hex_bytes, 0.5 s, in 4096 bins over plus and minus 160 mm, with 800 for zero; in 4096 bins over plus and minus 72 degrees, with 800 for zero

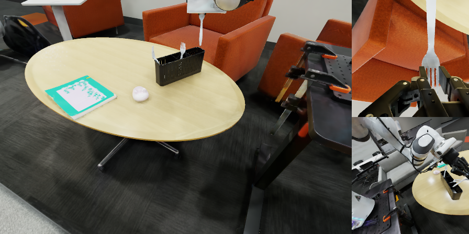R 120 185 849, 11 69 71, -99 6 10, 23. Camera 454, 2 70 71, 100 -3 0

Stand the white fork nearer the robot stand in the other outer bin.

A8380D9FA8077F2818FFD
